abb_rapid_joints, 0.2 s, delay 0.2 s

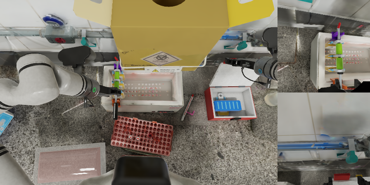R joints -55 -23 -53 -93 -23 -31 172, 451 -355 265, 56 1 -83, 2 -100 0, 61. L joints -72 -53 114 100 73 87 -247, 328 103 233, 17 -30 -94, 0 -95 30, 39. Camera 149 5 845, 29 0 -96, 1 -100 0
T_ROB_R: MoveAbsJ [-55.0,-23.2,-52.6,-93.0,-23.2,-30.5,172.3], vmax, fine, tool0;
T_ROB_R: g_MoveTo 61.3;
T_ROB_L: MoveAbsJ [-71.5,-52.7,114.2,100.2,73.3,86.5,-247.2], vmax, fine, tool0;
T_ROB_L: g_MoveTo 39.1;

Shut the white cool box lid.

T_ROB_R: MoveAbsJ [-62.1,-27.1,-48.7,-91.6,-20.1,-26.5,169.8], vmax, fine, tool0;
T_ROB_R: g_MoveTo 61.9;
T_ROB_L: g_MoveTo 39.8;
